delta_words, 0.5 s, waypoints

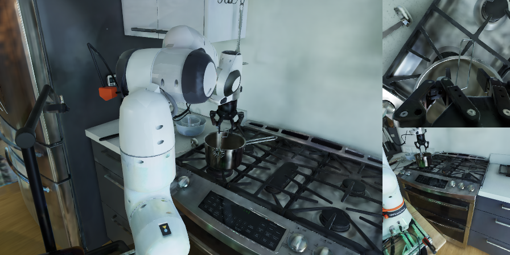R 146 480 1040, 1 98 21, 99 1 -10, 48. Camera 645, 0 41 91, 100 0 0

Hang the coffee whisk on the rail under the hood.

R down 14 near 4 tipright 1 open 1
